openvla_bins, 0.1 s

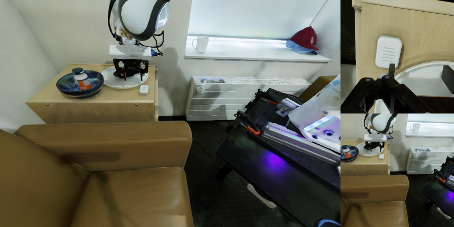R -174 -163 582, -13 64 76, -98 4 -20, 70. Camera 353, 5 -69 -72

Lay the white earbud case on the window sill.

130 128 129 126 131 130 203
